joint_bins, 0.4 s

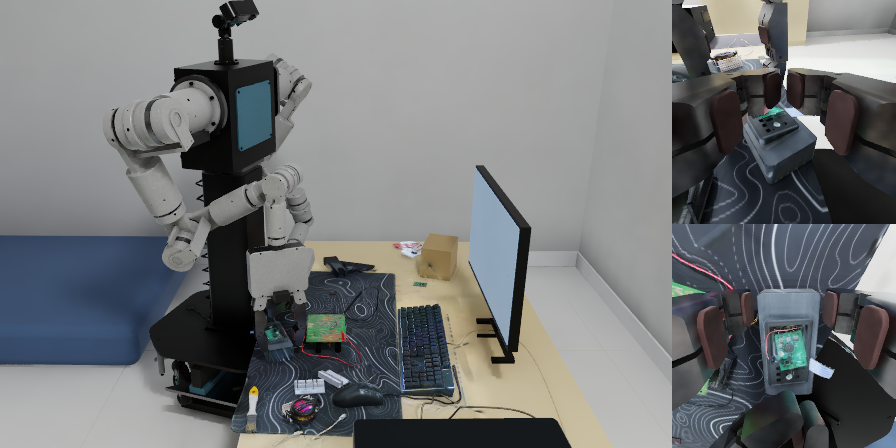R joints 102 -111 -98 -106 158 -120 -128, 271 -272 51, 0 0 -100, -79 -61 0, 85. L joints -57 -98 135 -106 -43 44 79, 199 -211 100, 13 -95 -27, -99 -13 -4, 20. Camera 940 -1678 962, -32 88 -34, 94 34 0

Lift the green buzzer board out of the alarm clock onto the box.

128 128 128 128 128 128 128 201 128 128 128 128 128 128 128 51
